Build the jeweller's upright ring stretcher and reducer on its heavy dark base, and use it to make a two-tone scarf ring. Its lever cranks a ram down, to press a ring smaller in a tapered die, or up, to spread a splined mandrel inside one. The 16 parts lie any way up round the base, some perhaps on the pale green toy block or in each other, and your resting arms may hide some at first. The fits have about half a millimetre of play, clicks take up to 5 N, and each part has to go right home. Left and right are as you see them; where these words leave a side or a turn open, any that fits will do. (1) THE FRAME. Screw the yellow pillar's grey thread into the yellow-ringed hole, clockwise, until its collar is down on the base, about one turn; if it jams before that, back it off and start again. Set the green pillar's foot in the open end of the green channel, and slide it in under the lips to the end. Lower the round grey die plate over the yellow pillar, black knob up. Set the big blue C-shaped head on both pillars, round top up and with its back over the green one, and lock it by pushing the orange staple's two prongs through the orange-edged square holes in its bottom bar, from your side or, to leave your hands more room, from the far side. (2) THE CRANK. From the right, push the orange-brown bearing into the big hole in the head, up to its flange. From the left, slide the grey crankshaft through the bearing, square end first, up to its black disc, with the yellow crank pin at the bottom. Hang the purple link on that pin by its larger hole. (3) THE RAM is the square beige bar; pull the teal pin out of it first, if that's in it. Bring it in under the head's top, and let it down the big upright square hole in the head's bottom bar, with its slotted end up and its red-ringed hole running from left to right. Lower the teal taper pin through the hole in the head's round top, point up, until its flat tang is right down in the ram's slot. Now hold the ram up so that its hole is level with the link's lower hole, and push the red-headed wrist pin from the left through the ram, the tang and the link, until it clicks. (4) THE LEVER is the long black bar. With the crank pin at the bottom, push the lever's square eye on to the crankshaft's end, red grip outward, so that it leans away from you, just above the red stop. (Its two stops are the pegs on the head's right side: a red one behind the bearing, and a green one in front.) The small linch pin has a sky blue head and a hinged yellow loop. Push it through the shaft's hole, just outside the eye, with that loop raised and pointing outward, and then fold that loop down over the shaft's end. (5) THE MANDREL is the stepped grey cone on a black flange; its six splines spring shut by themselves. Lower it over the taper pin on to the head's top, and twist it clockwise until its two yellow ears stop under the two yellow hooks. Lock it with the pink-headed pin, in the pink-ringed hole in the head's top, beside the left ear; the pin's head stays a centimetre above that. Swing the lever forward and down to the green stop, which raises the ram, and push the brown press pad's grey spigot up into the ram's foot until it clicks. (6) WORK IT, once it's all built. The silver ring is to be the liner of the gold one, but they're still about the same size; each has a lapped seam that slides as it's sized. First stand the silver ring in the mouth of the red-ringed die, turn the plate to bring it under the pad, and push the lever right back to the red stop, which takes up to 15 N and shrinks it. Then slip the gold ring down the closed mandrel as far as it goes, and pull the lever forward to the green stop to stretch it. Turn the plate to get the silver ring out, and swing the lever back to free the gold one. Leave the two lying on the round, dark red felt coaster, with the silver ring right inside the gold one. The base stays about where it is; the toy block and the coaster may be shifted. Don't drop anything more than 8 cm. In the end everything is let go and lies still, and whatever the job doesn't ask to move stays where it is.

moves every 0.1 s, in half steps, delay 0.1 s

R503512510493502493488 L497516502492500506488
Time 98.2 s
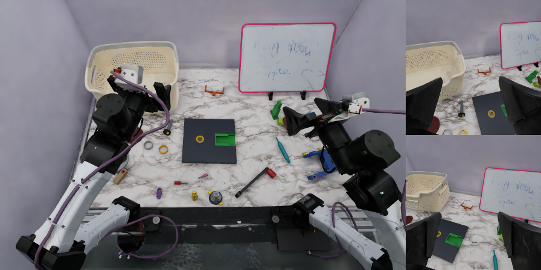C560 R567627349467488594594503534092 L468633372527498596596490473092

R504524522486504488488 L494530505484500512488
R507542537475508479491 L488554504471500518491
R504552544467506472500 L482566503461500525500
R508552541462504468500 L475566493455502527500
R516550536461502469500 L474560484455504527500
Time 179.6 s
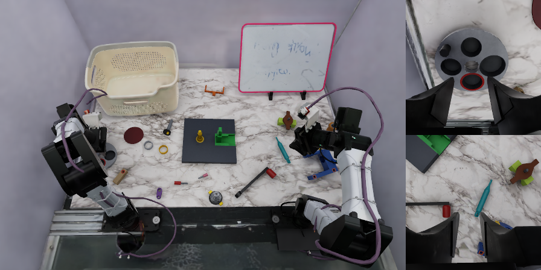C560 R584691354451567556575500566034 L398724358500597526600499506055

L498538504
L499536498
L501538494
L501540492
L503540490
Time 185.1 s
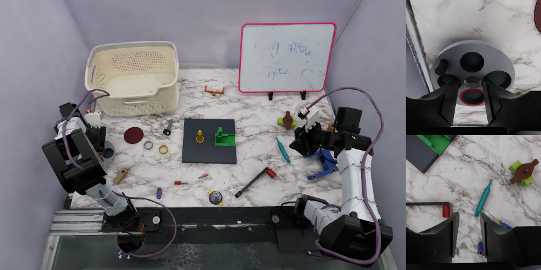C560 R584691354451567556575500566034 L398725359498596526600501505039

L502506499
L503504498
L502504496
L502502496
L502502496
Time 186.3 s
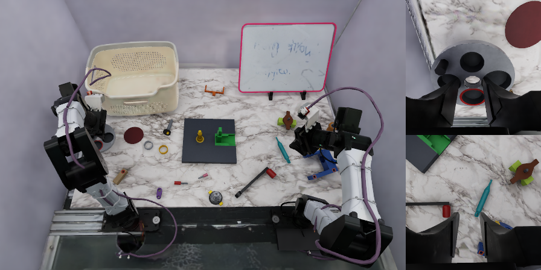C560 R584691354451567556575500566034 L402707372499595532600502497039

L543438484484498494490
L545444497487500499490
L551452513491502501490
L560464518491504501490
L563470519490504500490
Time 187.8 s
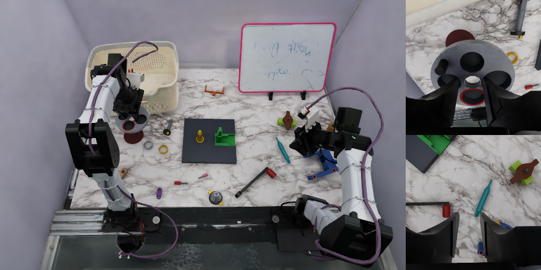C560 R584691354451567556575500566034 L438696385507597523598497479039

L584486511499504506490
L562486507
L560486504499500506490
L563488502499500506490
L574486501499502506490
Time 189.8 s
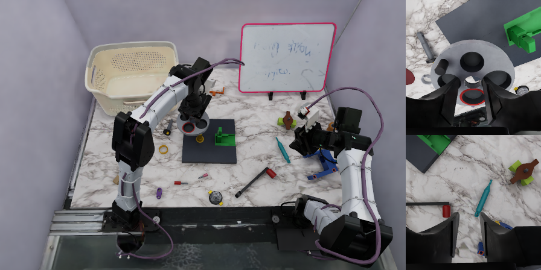C560 R584691354451567556575500566034 L498697380513597520589497455039

L528530487502496503490
L526538489
L516530491503496505490
L511530495503496505490
L503528500503496505490
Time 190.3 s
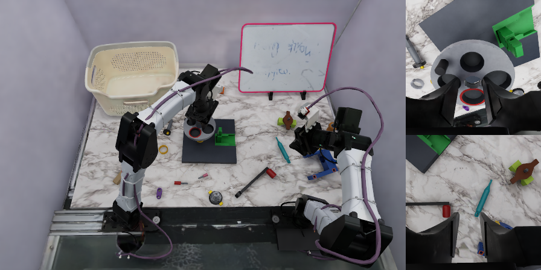C560 R584691354451567556575500566034 L502702378514597520589496454039

L497526502503494505490
L497520502503496505490
L496520501503496505490
L496522501503496505490
L494524499503496505490
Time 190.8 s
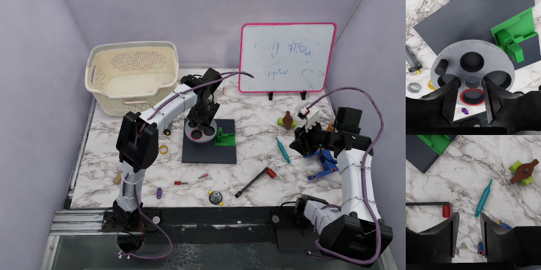C560 R584691354451567556575500566034 L503706378514597520589496454039

L496524498503496505490
L497518500503496505490
L496510501503496505490
L496504501503496505490
L494504499503496505490
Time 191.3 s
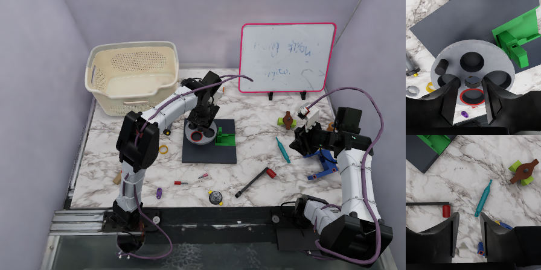C560 R584691354451567556575500566034 L503708378514597520589496454039

L494504499503496505490
L493504497502496506490
L493504497502496506490
L496500498
L496500498
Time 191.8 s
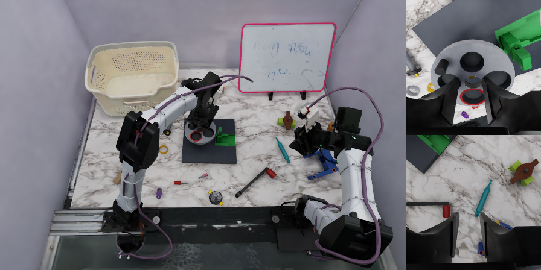C560 R584691354451567556575500566034 L502709379512597521590499456039

hold
hold
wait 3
L499502498
L499506498
L499510498
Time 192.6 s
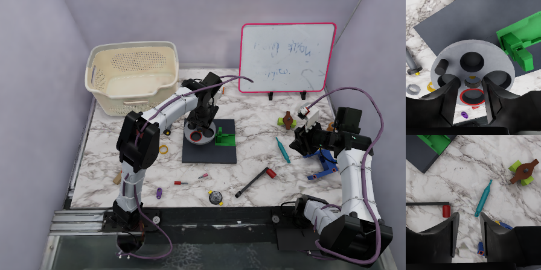C560 R584691354451567556575500566034 L501709378511597522590500457039

L500512500
L502510503
L505510506
L505510506
L505512506
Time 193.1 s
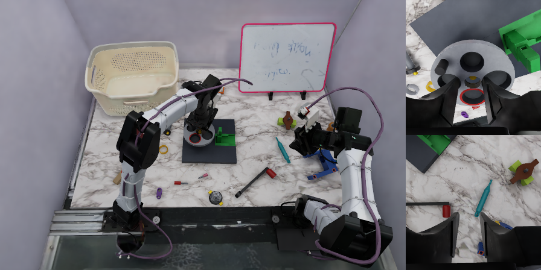C560 R584691354451567556575500566034 L501712377510597520590500457039

L505506506
L506502508
L506498508
L505498506
L505498506
L505498506
L503498505
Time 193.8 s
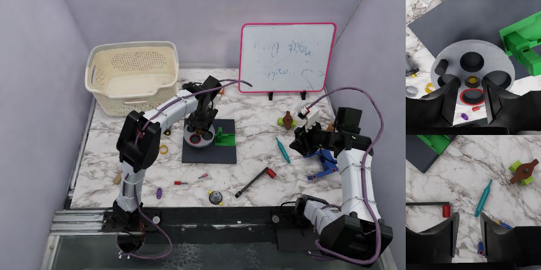C560 R584691354451567556575500566034 L501713378510597521590500457039

L503498505
hold
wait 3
L500510500
L500522500
L500534500
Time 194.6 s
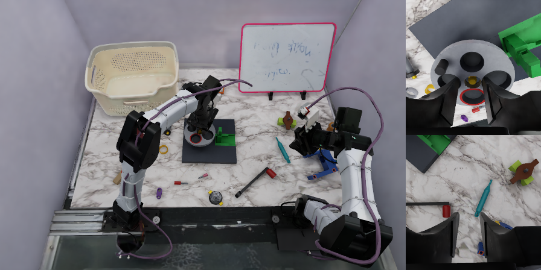C560 R584691354451567556575500566034 L501713378511597522590499457039

L499540498
L501540502
L502542503502500499490
L504532502
L503534500
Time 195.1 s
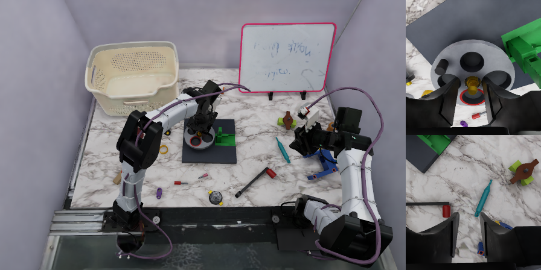C560 R584691354451567556575500566034 L501719378511597522590499457039

L501532502
L502532503
L501528502
L500528500
L499528498
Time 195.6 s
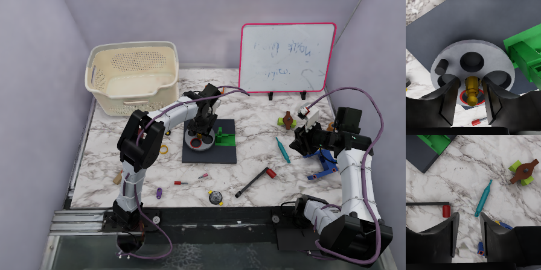C560 R584691354451567556575500566034 L501722378512597523590499457039

L499530498
L499532498
L499526498
L499520498
L499516496
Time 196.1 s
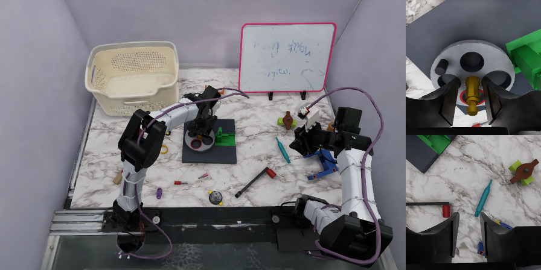C560 R584691354451567556575500566034 L501725378512597523590499457039

L499514496
L499514496
L499514496
L499514496
L499510496
L499506496
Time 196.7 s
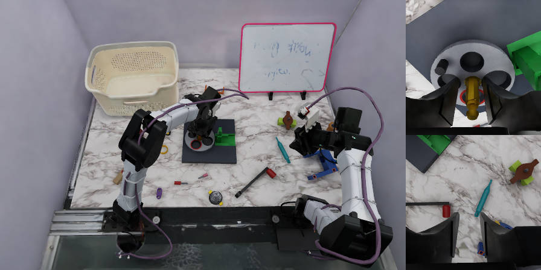C560 R584691354451567556575500566034 L501726378512597523590499457039

L499506496
L499506496
L498506497
L498506497
L498506497
L498506497
L499506498
L499506498
L499506498
L499506498500500500514
L498506497500500500514
L498506497500500500513
L499504496
L501504494
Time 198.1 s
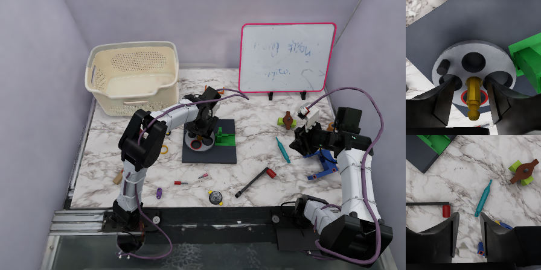C560 R584691354451567556575500566034 L501726379511596524590501457051

L501504494
L501504494
L501504494
L501504494
L501504494
L501504494
L501504494
L501504494
L501504494
L501504494
L501504494
L501504494
L501504494
L501504494
L501504494
R522502504495506496509 L499488491
R542506507489514491509 L497470485
R571508506481520484507 L496456484
R591506506478524479500 L493440480
R581502503482520478500 L493436480
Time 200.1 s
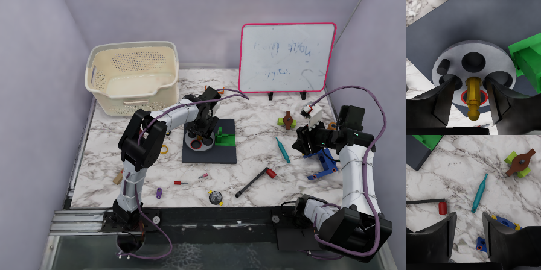C560 R591692355458572555581502559042 L501726378510597523590501457051

R583504492479520478500 L484434474494500492500
R584502484476518478500 L479434474491498484500
R580500484478518479500 L477436472490498483500
R586502480475518479500 L467442455482498478500
R585506471470516479500 L458446444477498472500
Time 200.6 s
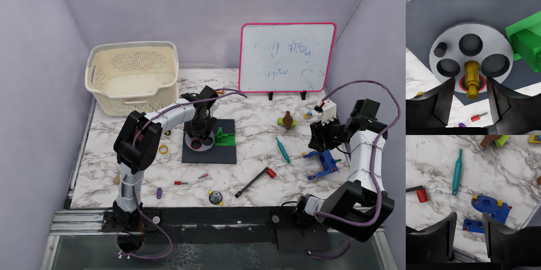C560 R606695355473583549588501547042 L499722373514597518590494458051

R579502470473514483500 L461448442477500472500
R585504464470516482500 L466442438477500468500
R583504458468514483500 L473438438479502464500
R579502456470512485500 L478444439480504465500
R571524461471510487500 L478440432479502461500
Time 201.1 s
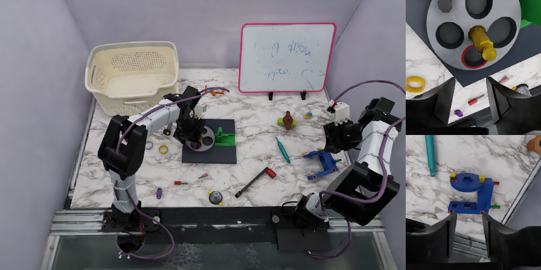C560 R622697350486592536593500536042 L491718363529596504590474465051

R560546467472508488500 L480436428477502458500
R541544475476506490500 L486442436482502461500
R523552488484502492500 L488436432481500457500
R508558497491500494500 L491432425482500451500
R500566503495500496500 L480426421486500443500
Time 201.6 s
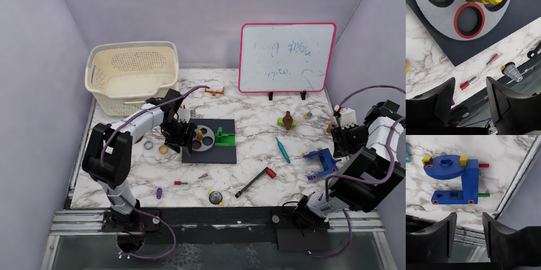C560 R629705347491596526595501532042 L487713352547588494584453473051

R500568510 L469416426494498440500
R501548512 L459416456517502448500
R501528509 L450422479534506458500
R502510503 L446434500549510475500
R499506498 L441446510554512486500
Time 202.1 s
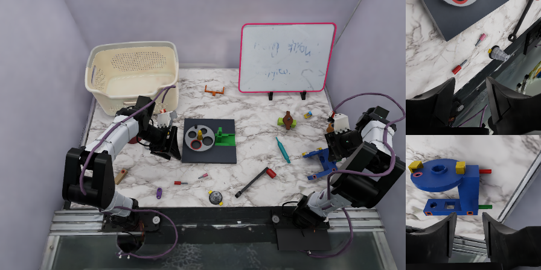C560 R629713349491596526595500533042 L476704346566575504573437473051

R495506494 L438454513556512496500
R494506492 L436458514557512501500
R494506492 L432460512557512508500
R497502495 L432462512558510512500
R498500497 L429464511557510518500
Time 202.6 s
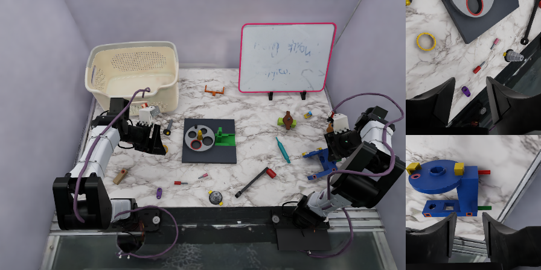C560 R629713349492597525595500532042 L463698350564572526574451454051

L427466508555508522500
L447472508543510519500
L450474506540508521500
L455476505535508522500
L451476503535504522500
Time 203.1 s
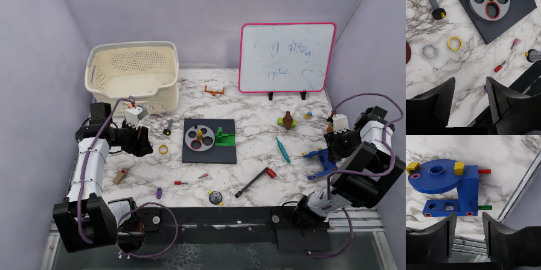C560 R629713349492597525595500532042 L453696351557571542578471444051

L464474504530506518500
L468476503527506517500
L472478503523506515500
L471480501522504516500
L473478500520502515500
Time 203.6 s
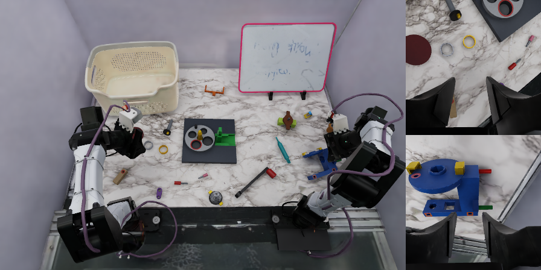C560 R629713348492597524595500532042 L447694352551570551580484441051

L476478500520502515500
L476480500519502513500
L474480501519502513500
L480480502517504513500
L487482502514504509500
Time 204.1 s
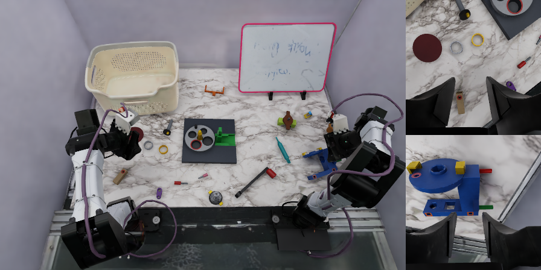C560 R629713348492597524595500532042 L443693351547569555581493441051

L494484502512504506500
L494484502511502505500
L494482502511502505500
L494482502511502505500
L496484501508502504500
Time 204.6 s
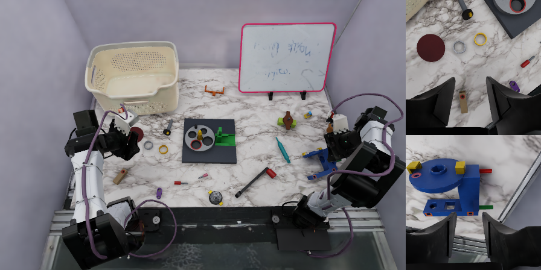C560 R629713348492597524595500532042 L442692352546569557580496440051

L498488501507502503500
L501492502
L501492502
L501494502
L501494502
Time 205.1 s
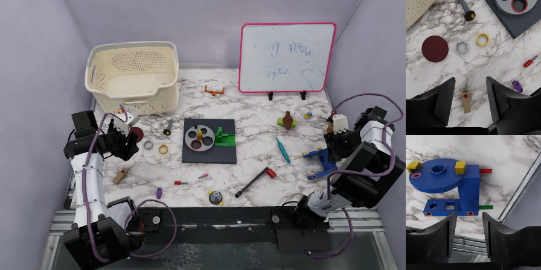C560 R629713348492597524595500532042 L442691352545568558580499440051

L501494502
L501494502
L501494502
L501494502
L503494500
L503496500
L503496500
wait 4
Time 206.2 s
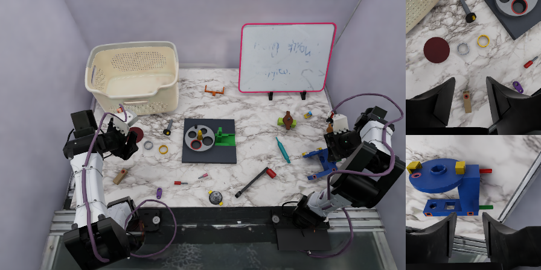C560 R629713348492597524595500532042 L442690352545567559580499440051

hold
R499516506
R497528510
R497532510
R496540508
R496544505
R498546504495502503500
R497544502495502503500
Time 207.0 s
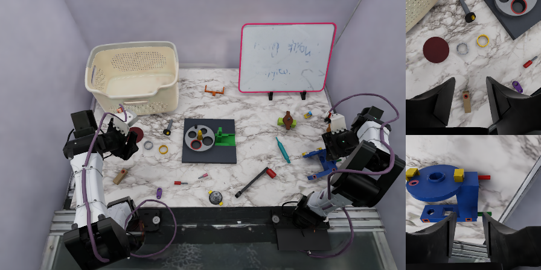C560 R629717351493596526594498533042 L442690352545567559580499440051

R496538501
R494536499
R494538499
R496538498495504503500
R497534495495504503500
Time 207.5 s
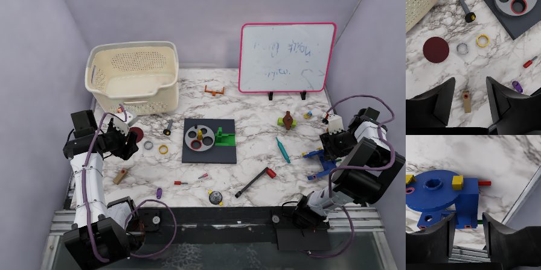C560 R628720352492596526594498534043 L442690352545567559580499440051

R497530495495502503500
R495524494
R495522494
R495522494
R495522494
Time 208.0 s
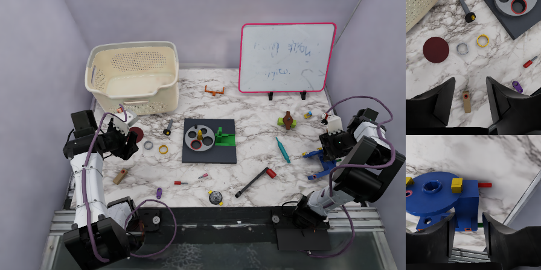C560 R628721352492596526594499533043 L442690352545567559580499440051

R495520494
R497512495
R499504498
hold
R500500500500502500460
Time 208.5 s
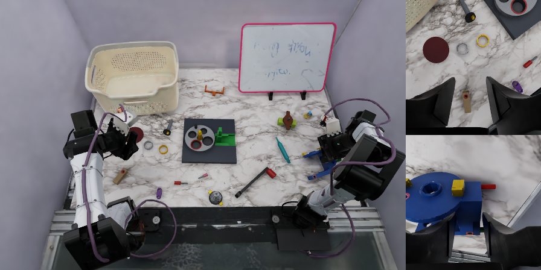C560 R628723351491597524594500533043 L442691352545567558580499440051

R499500498500502500460
R502500499500500500467
R502500499500500500467
R502500499500500500467
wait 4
R502478499
R500456497
R500456500
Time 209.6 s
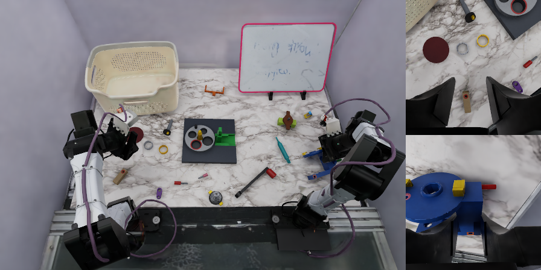C560 R628723351491597524595501532034 L442691352545567558580499440051

R502458503
R506462508505500497490
R510466510506500495490
R512466513508500494490
R510466515508500494490
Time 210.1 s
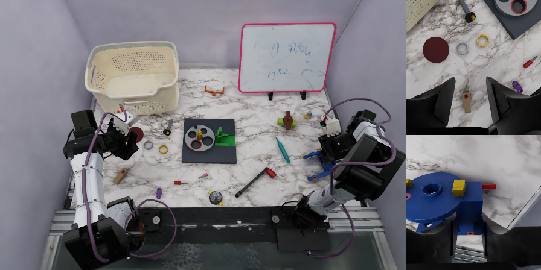C560 R627722350489597521595504532034 L442691352545567558580499440051

R510468515508500494490
R507478510505500497490
R504492502
hold
R498506497
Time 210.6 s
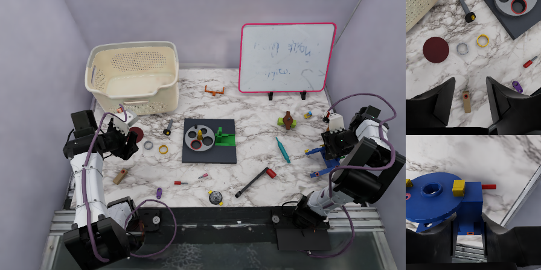C560 R628717352491597524595500533034 L442691352545567558580499440051

R499504498
R500504500
R500504500
R500504500
R500504500
R500504500
R500504500
R500504500
R498492518501496492490 L520504518497506492500
R496480540504494482490 L540506535494512485500
R493464562510492473490 L560508553489518478500
R493448579516492467490 L571506565491520474500
R498440583519494464490 L570496570496518474500
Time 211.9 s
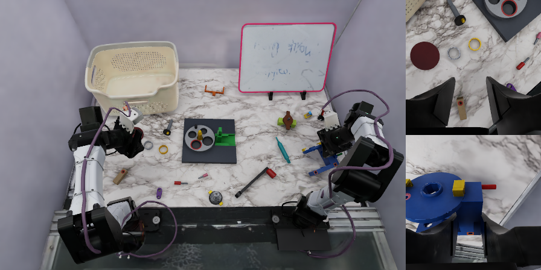C560 R625716357496597524592494539034 L449695356555569547574485434051

R495434582524498465490 L575492567499516474500
R491434583527500466490 L579488566499516474500
R485432585530500466490 L584494563496516474500
R493442566527504473490 L562490549500510480500
R490440569531504475490 L564494541499510481500
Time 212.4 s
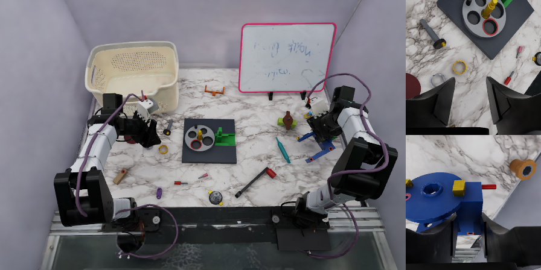C560 R619709370509594532586476545034 L464700364569564533563469428051

R484442570534506476490 L568494537498512480500
R472436581540504474490 L582502539494516477500
R475438575538502478490 L568500533496514481500
R473436576542504480490 L569502527494512482500
R473434576546506482490 L574500524494512482500
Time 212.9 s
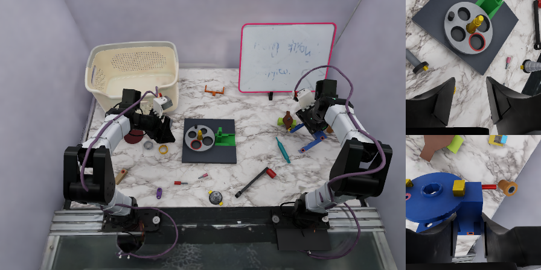C560 R612706378517589541582464544034 L476704367577560521553458426051

R461430582550506481490 L587506526492516479500
R465436572546504485490 L571504520494514482500
R460434568548506488490 L570506516493512483500
R458434562549510489490 L573504512493512483500
R448432565552510490490 L586510510490516483500
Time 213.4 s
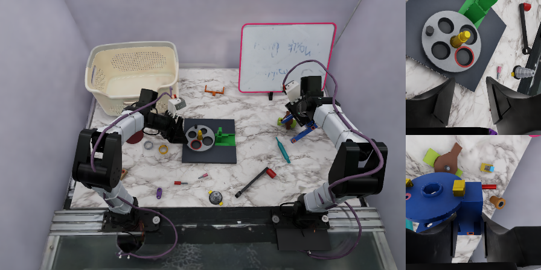C560 R604701388522580555578452540034 L489709368582556509544447427051

R454438555547508493490 L570506509491514484500
R453438548546508496490 L544496510498508487500
R453438544548510498490 L518482514505502489500
R438434544553510499490 L508474519509500491500
R448442537547508501490 L506478515507500493500
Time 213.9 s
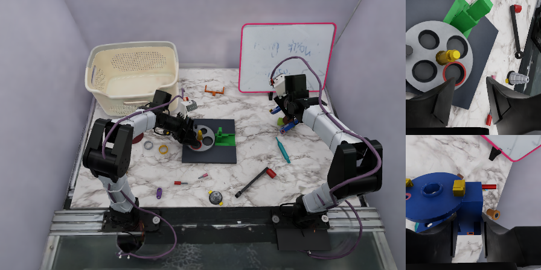C560 R591696395522569569575443533034 L498713366585553500537441428051

R447438533548510505490 L505478514507500493500
R449432529550512508490 L505480514505500494500
R435426527554512510490 L503484510505500497500
R445432522547510511490 L499490508
R445428520549510514490 L498496504
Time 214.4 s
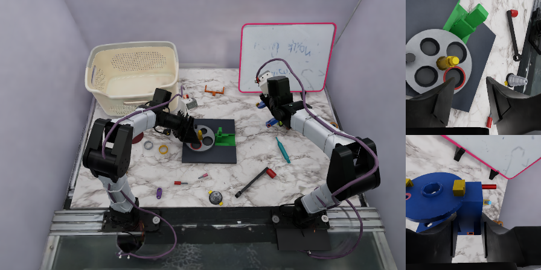C560 R576692398519558579576440526034 L499710368586550501535442427051

R447424516550514518490
R435420512554512520490
R447428508547510518490
R445426505548510522490
R448424500547514525490
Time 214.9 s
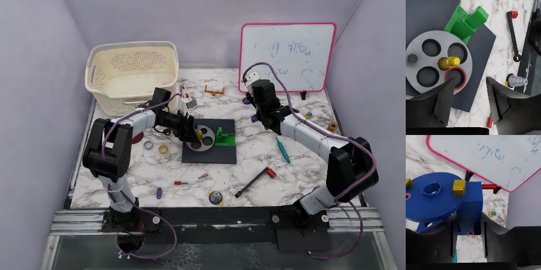C560 R564687399514547587579441519034 L498710368587550501535442427051

R437418494550514528490
R422418484552510534490
R423420482551510540490
R433426479549512541490
R446430480545514542490
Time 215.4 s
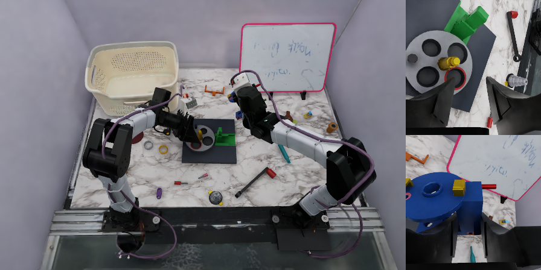C560 R548682396508533594584447511034 L498710368587550501535442427051

R453438479542514541490
R458446476539512541490
R460452475536512540490
R459460470534510540490
R459462470532510541490
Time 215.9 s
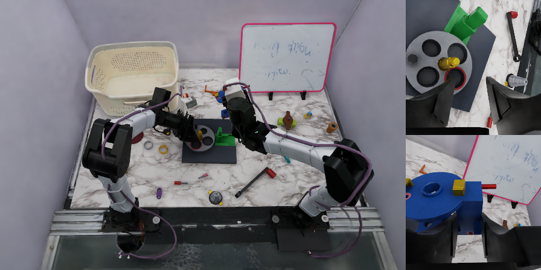C560 R536678391504521598591459505034 L498710368587550502535442427051

R461470469530510542490
R461478469529510543490
R470482472524510540490
R480482475520510538490
R486480478518510536490
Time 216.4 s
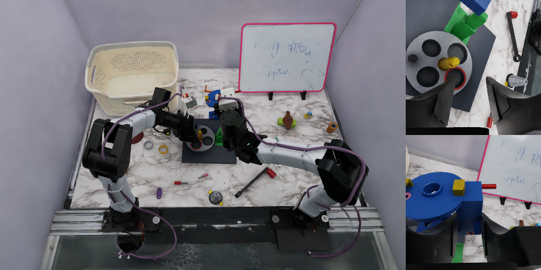C560 R527678385501512599596471503034 L498710368587550502535442427051

R489480478517508534490
R488486477516508533490
R486490478515506531490
R486490478515506531490
R486490478514506529490
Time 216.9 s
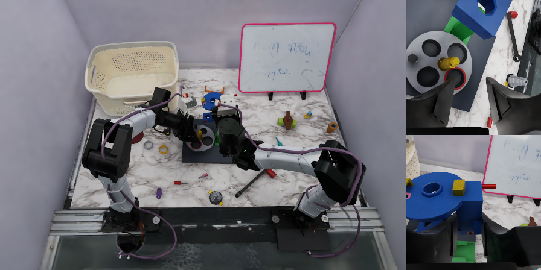C560 R524678381500508600598480501034 L498710368587550502535442427051

R491494477513506528490
R493500480513506528490
R497506482511506526490
R498510484510506525490
R498508484510506525490
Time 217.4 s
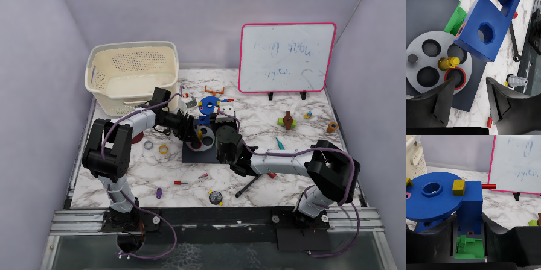C560 R521682378500505600599485501034 L498710368587550502535442427051

R497506482510504527490
R497506482510504527490
R498506484510504527490
R500500486510504525490
R503500490508506521490
